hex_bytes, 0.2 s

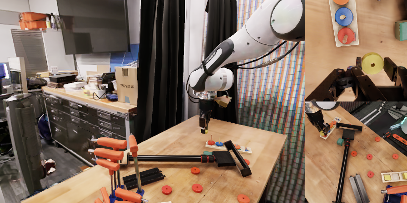R 253 371 839, 0 100 0, -48 0 -88, 36. Camera 475, -1 25 97, 100 2 0

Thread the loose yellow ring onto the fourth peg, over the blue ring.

8F6724824819805824FFD
